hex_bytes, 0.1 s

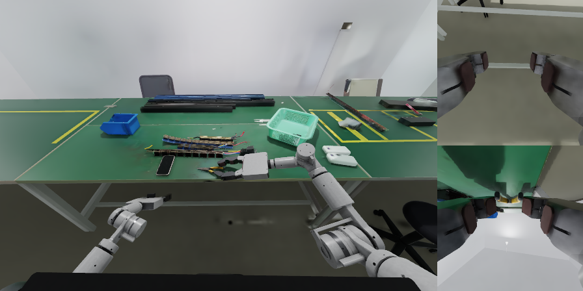R -6 655 583, -92 35 20, -21 0 -98, 50. L -401 935 580, 3 75 67, 100 -2 -2, 102. Base. Camera 683, 0 63 77, 100 0 0

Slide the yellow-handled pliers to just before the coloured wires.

7EC8017FA800800800843800800800800800800000800800800
